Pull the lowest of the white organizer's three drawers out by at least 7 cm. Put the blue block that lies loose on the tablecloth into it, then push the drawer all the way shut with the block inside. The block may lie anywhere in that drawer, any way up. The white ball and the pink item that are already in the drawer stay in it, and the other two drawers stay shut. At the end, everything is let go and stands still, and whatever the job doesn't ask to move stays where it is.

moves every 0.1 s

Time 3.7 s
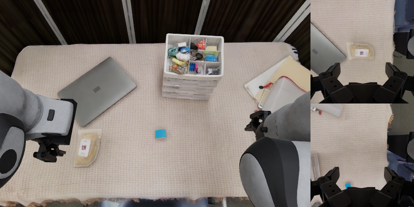C569 R565643268500600498494498400085e559556151 L440640275502600499496499400085e434557157

R498504503500497498460
R496508506500493496460
R491517512500486493460
R488526517500481490467
R485532520500477488476
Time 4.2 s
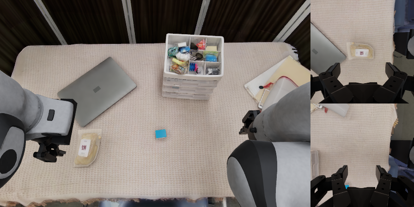C569 R562646270506600500506499400050e559555153 L440640275502600499496499400085e434557157

R484536522501475487485
R484536523501474487494
R485535523502474488500
R485534523503474488500
R485534523503474488500
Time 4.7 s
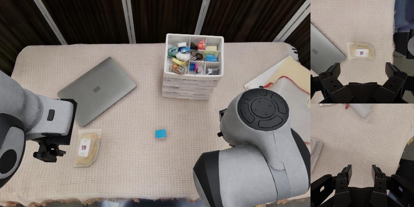C569 R556657278521597508535500406039e558552163 L440640275502600499496499400085e434557157

R484534523504474488500
R483535523504474489500
R483535523505475490500
R483535522506475490500
R485536523507476491500
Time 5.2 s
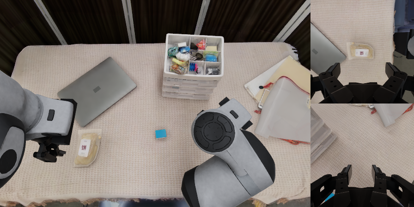C569 R550667286530592525564500423039e555550173 L440640275502600499496499400085e434557157

R485536523507477492500
R485538523508477493500
R483538524508478494500
R482540525508478495500
R480541527507478497500
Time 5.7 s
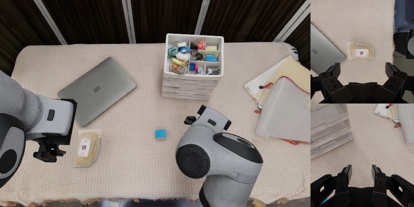C569 R545679293531583545584498446039e552549188 L440640275502600499496499400085e434557157

R477541533508478498500
R475544537508477499500
R479535531506484501500e523512569
R480538533505485502500
R482537535506486501500
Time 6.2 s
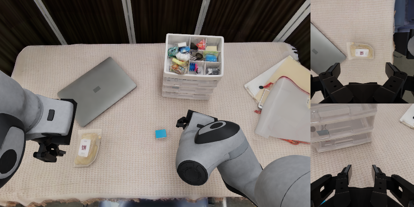C569 R539689301521577560595498470039e557552208 L440640275502600499496499400085e434557157

R483536534506486501500
R484535531505488501500
R486532527504491502500
R488528524503493502500
R490523521503494502500
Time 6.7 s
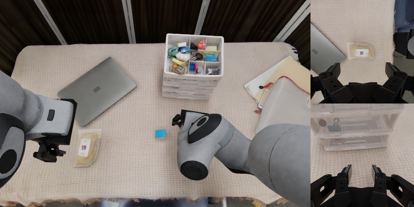C569 R535699308512573567599499484039e562557223 L440640275502600499496499400085e434557157

R492519518503495501500
R493516516502496501500e506514524
R494514514502496501500
R495513514502497501500
R495513514503497501500
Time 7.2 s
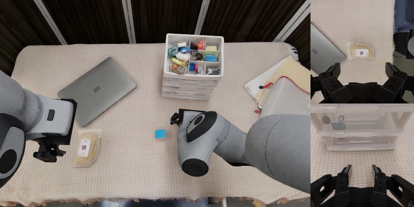C569 R533702312508572569599499490039e564560228 L440640275502600499496499400085e434557157

R495513512503497501500
R495511510
R496509508
R497507507
R498506507
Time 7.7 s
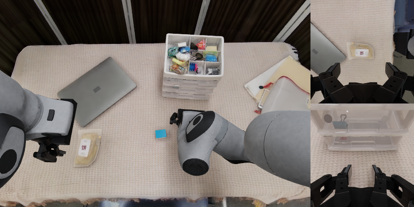C569 R532704313506571570600499492039e565562231 L440640275502600499496499400085e434557157

R498505507
R498505505
R499504504
R499503502
hold
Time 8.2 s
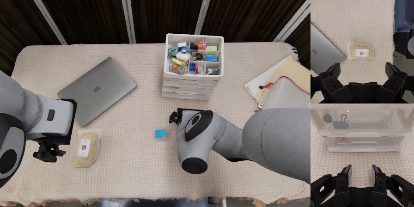C569 R531706315506571570600500492039e565563233 L440640275502600499496499400085e434557157

hold
hold
R501498499
R501498499
R501498499
R501498499
R501498499
R501498499
R501498499
R501498499
R501498499
R501498499
R501498499
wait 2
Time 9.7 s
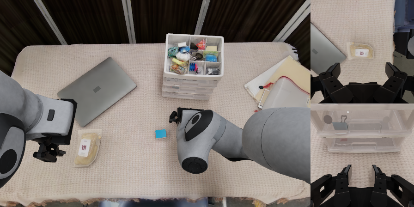C569 R532706315506570571600500492039e565563233 L440640275502600499496499400085e434557157

R500500498
R500500498
hold
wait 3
R502505509
R504510518
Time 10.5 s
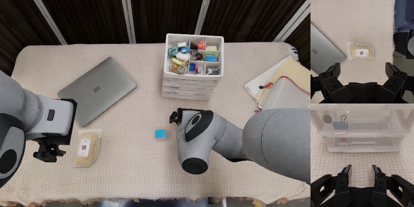C569 R532705315506570571600500492039e565563233 L440640275502600499496499400085e434557157

R506515527499499500500
R506519533
R504522532
R502523528497497500500
R499521524497497500500
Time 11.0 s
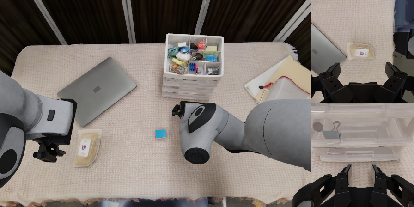C569 R535707323506569572600500491039e567567237 L440640275502600499496499400085e434557157

R498518521497497500500
R498515518497497500500
R498513517498497500500
R498512516498497499500
R499511516498498499500
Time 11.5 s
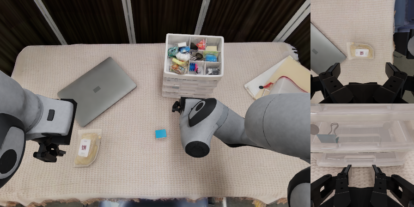C569 R535709328506569572600501492039e569570241 L440640275502600499496499400085e434557157

R499511516497498499500
R498511513497498500500
R498511510497498500500
R498510507497498499500
R498510506498498499500
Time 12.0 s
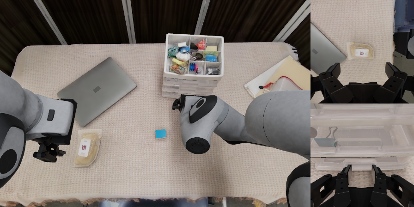C569 R535710330505570572600501492039e569571242 L440640275502600499496499400085e434557157

R498509505498498499500
R498509506
R498508505
R499507504
R499504502
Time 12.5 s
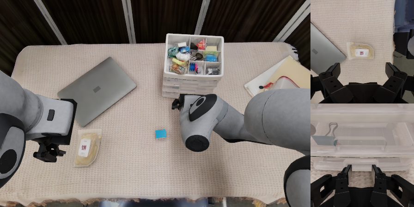C569 R535712331504570571600500494039e570573244 L440640275502600499496499400085e434557157

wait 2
R501497499
R501497499
R501497499
R501497499
R501497499
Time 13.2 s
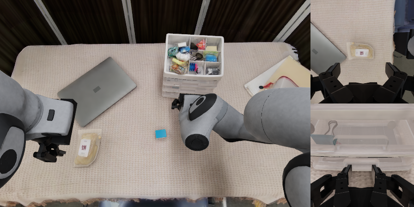C569 R534713331504571570600500494039e570574244 L440640275502600499496499400085e434557157

R501497499
R501497499
R501497499
R501498499
R500498498
R500499498
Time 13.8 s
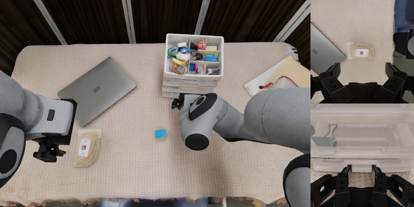C569 R534712332504571571600500494039e570573244 L440640275502600499496499400085e434557157

R500500498
R500500498
hold
hold
R500500502
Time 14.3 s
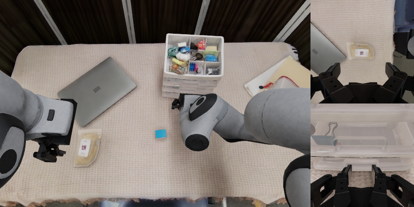C569 R535712331504571570600500494039e570573244 L440640275502600499496499400085e434557157

R500500505
R501500507
R501500508
R500500508
R500501508
R500501507500500500517
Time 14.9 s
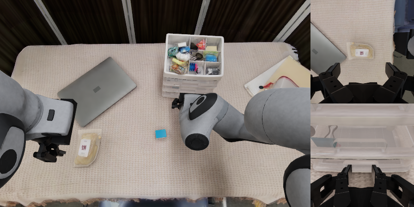C569 R535712332505571571600500494041e570573244 L440640275502600499496499400085e434557157

R500502506500500500517
R500502506500500501514
R500502506500500501505
R500501507
R500500507
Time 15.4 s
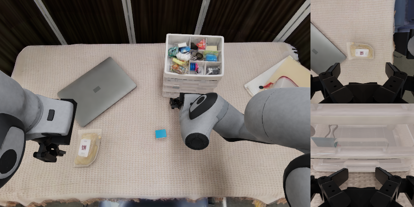C569 R535712332505571570600500494056e570573244 L440640275502600499496499400085e434557157

R500500506
R500502502
R500502501
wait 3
R500502496
R500502491
R499503480
R498503470
R497503457
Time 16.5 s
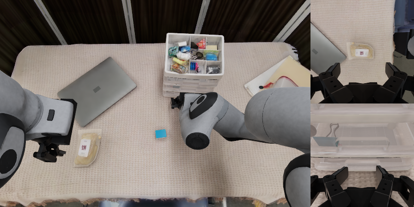C569 R534712331504571570600500494056e570573244 L440640275502600499496499400085e434557157

R497502448
R498497446
R499493447
R501493453
R503493458
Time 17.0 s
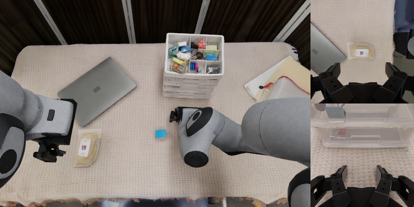C569 R532714317503572569600501494056e568569240 L440640275502600499496499400085e434557157

R504493464
R504493469
R504493473503501499500
R504493476
R504494480
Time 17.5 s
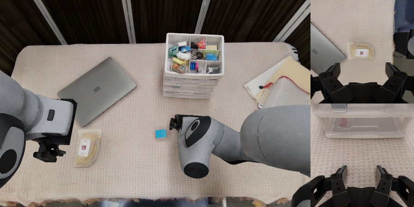C569 R532714310504573569600500494056e567567237 L440640275502600499496499400085e434557157

R504494481
R504494481
R504494481
R504494481e501491488
R504494484503500499486e501492489
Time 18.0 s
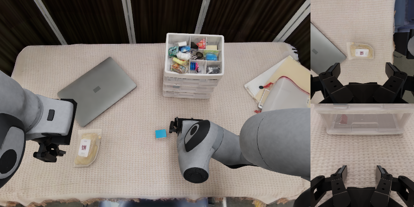C569 R532714307504572569600500494056e567566236 L440640275502600499496499400085e434557157

R505494486502501499486
R506495488502501499489
R506495489
R505495489
R505495489
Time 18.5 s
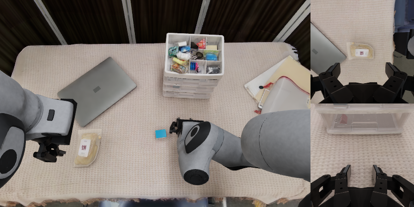C569 R532713306504572569600501494042e567566236 L440640275502600499496499400085e434557157

R505496490
R504496493
R502497497
hold
hold
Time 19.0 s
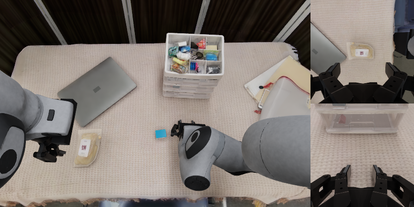C569 R533712303505571570600500493042e567564233 L440640275502600499496499400085e434557157

R499501502
R499502501
R499502501
R499502501
R499502501
R499502501
R499502501
R499502501
R499502501
R499502501
R499502501
R499502501
R499502501
hold
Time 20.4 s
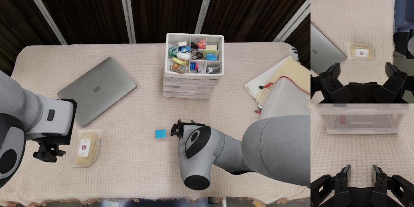C569 R533712304505571570600500493042e567564233 L440640275502600499496499400085e434557157

hold
hold
hold
hold
R502499511
R503499522
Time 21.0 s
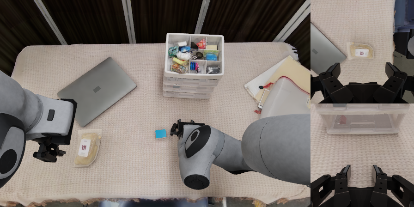C569 R533712305505571571600500493042e567564234 L440640275502600499496499400085e434557157

R505499536500499500500
R505500544
R504502537498497499500
R503504535497497499500
R501504530497497499500
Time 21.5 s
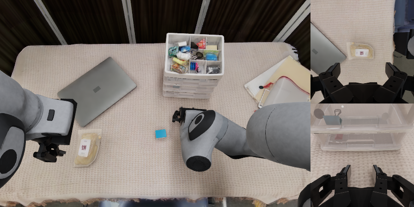C569 R535711318505569572600500493042e569567238 L440640275502600499496499400085e434557157

R500504528498497500500
R499503522498498500500
R498502519498498500500
R497502516498498500500
R497501514498498500500
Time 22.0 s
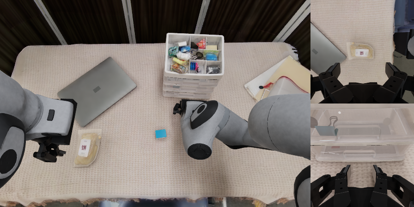C569 R536711327504570572600501493042e571571242 L440640275502600499496499400085e434557157

R497501512498498499500
R497500511498498499500
R496500510498498499500
R496500510e505506505
R496500510e505506505
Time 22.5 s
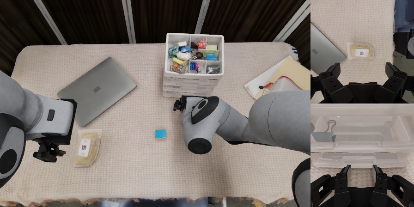C569 R536712330504569572600500494042e572573243 L440640275502600499496499400085e434557157

R496500507
R495499504
R495498503
R494497503
R494497503
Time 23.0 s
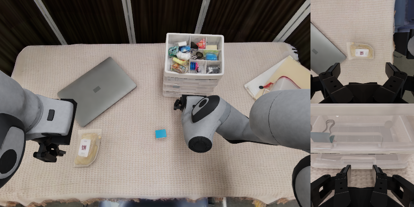C569 R537713331504570572600500495042e573574244 L440640275502600499496499400085e434557157

R494497503
R494497503
R495497503
R496498502
hold
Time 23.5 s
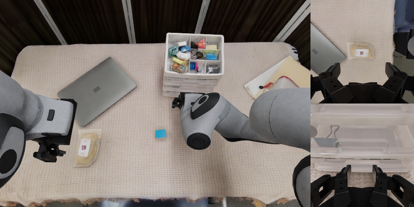C569 R535711333503570571600500496042e573574244 L440640275502600499496499400085e434557157

R502502496
R503502496
R503502496
R503501497
R502500497
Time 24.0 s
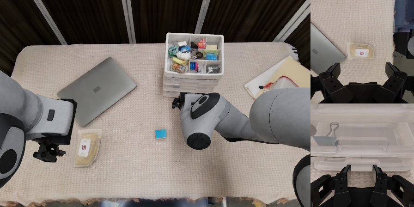C569 R535712333503571571600500495042e574574244 L440640275502600499496499400085e434557157

R502500498
R501499498
R501499499
R501499499
R501498500
R501498500
R501498500
R500498500
R500498500
R500498500
R500497502
R500497505
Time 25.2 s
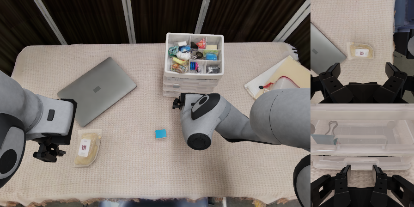C569 R535712332503571570600500495042e574574244 L440640275502600499496499400085e434557157

R499498506
R499499507
R499500507
R498500507
R498500506500500501516
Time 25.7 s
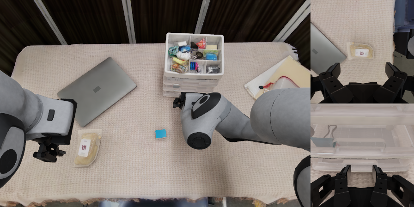C569 R536711333504571571600499495042e574574244 L440640275502600499496499400085e434557157

R497501505500500501516
R497501505500500501513
R498501505500500501506
R498499506
R497499506
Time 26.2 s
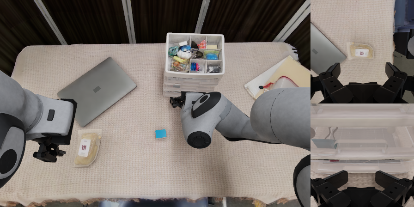C569 R536711334504570571600500495058e574574244 L440640275502600499496499400085e434557157

R497501502
R497503500
R498504499
R499503500
R499503500
R499503500
R499503499
R499503499
R499503499
R499503499
R498503499
R499503499
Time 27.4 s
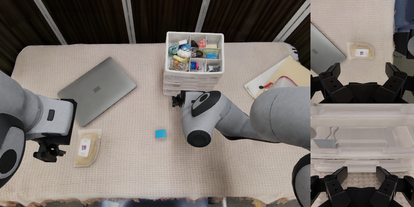C569 R535711334503571571600500495058e574574245 L440640275502600499496499400085e434557157

R499502499
R502499501
R503496503
R503495503
R502496501
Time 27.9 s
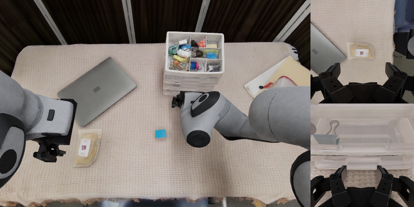C569 R535713334503571570600500495058e574575245 L440640275502600499496499400085e434557157

R502496501
R502496501
R502496501
R502496501
R502496501
R502496501
R502496501
R502496501
R502497500
R501498500
R501500499
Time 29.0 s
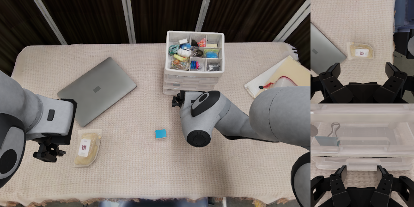C569 R535712334503571571600500495058e573575245 L440640275502600499496499400085e434557157

hold
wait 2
L508501508500496500460
L516501517500492500460
L527502527500487500460
L535503537500484500460
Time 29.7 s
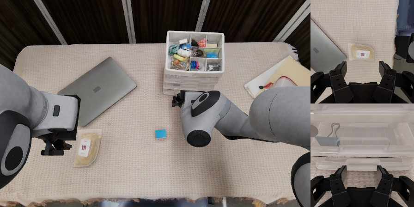C569 R535712334503571571600500495058e573575245 L443640278502600500503500400056e435556159

L539504543500482500460
L530505536499486500460
L530505537499486500460
L531505538499485499469
L535504542500483499479
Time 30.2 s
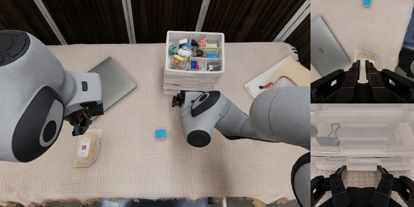C569 R535712334503571571600500495058e573575245 L454641288501600500521500402007e437551172

L529503535500486499488
L530504536499486499500
L531504538499484499500
L535504543500482499500
L528504536500486499499
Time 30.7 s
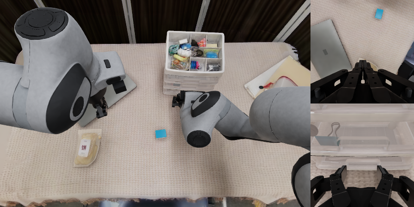C569 R535712334503571571600500495058e574575245 L464642299500600500537500407001e440549184

L529505537500485499499
L530505539500484499499
L534504543500482500499
L527504536500486500499
R501501499 L528505538500486500499
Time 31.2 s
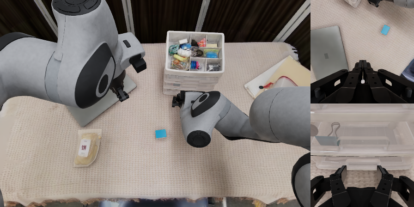C569 R535712334503571571600500495058e574575245 L474642308501600500552499415001e441549196

R501501498 L528505540500485501499
R501501498 L531505544500483501499
R501502498 L526504537500487501499
R501502498499501500480 L529505537500486501499
R502503497499501500480 L531506537500484501499
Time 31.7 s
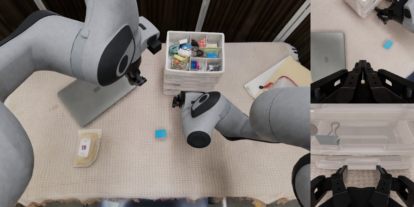C569 R536712334504571571600500495050e574575245 L484643319501600500567499426001e443551210

R501503497499501500483e506502501 L535506538500482501499
R497502499500500500493e505502501 L542507536499481501499
R493500500 L546509533499480501499
R489500502 L544510529498481501499
R488500502 L545511524498481501499
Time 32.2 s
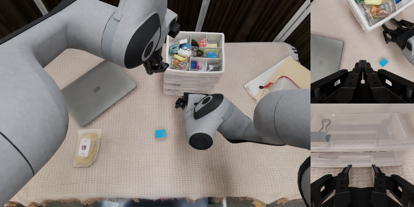C569 R538712332506571570600500492038e575574244 L498646329501600501582499443001e446555223

R488500503 L546511521498480501499
R490501503 L544511518498481501499
R493502503 L545512515499481502499
R496503502 L545512513499481502499
R498503502 L543512511499482502499
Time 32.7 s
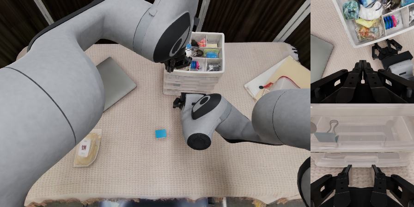C569 R536712332504570571600500494038e575574244 L515650333501600501593499463001e451560233

R499503503 L532509510499486501499
R499502503 L526508510499488501499
R500501502 L520507510499489502499
L518506509499489502499
L517506508500491502499
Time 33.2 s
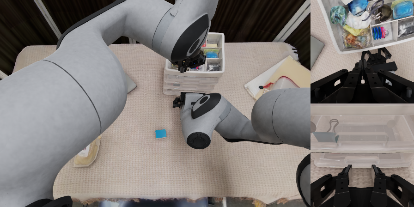C569 R536713333504571571600500495038e575575245 L525652334502600500597498476001e455565238

L516505507500492502499
L513505507500493502499
L511504507500494502499
L510504507500494502499
L509504507500494502499
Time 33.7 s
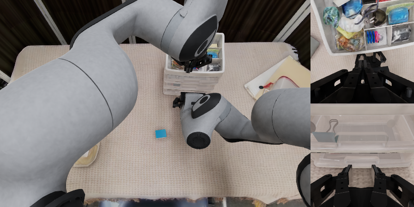C569 R536713333504571571600500494038e575575245 L529653334502600500598498482001e458567240

L508504506500495502499
L506503505500496502499
L503502505500497502499
L501501505500498503499
L500501505
